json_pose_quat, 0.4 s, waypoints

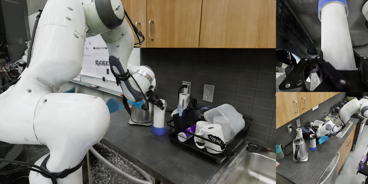R 671 272 166, 68 -13 -72, 20 98 1, 60. Camera -99 -395 520, 65 72 -25, 74 -67 -1
{"arm": {"position": [0.671, 0.272, 0.166], "rotation": [0.370, 0.096, 0.924, -0.032], "gripper": 0.060}}

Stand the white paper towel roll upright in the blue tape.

{"arm": {"position": [0.670, 0.273, 0.168], "rotation": [0.371, 0.095, 0.923, -0.033], "gripper": 0.027}}
